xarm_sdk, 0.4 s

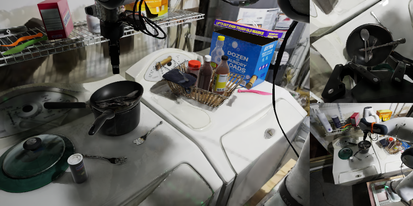R 606 231 248, 0 -1 -100, -90 45 -1, 88. Camera -2 523 564, 65 -50 -57, -60 -80 2
arm.set_servo_cartesian([606.3, 230.8, 248.3, -179.7, -0.2, -116.5])
arm.set_gripper_position(845)

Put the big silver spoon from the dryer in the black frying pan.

arm.set_servo_cartesian([604.4, 231.3, 249.4, -180.2, -0.7, -116.5])
arm.set_gripper_position(850)
